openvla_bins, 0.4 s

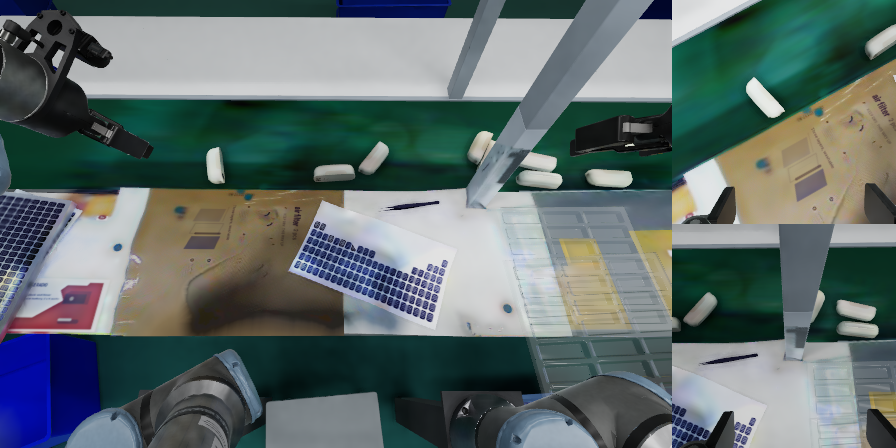R 353 -99 441, 0 -3 100, 100 1 0, 88. L -333 -133 538, 10 10 99, 88 46 -13, 87. Camera 774, 0 -43 -90

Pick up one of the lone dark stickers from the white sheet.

128 128 128 128 128 128 255 193 139 193 113 149 221 254
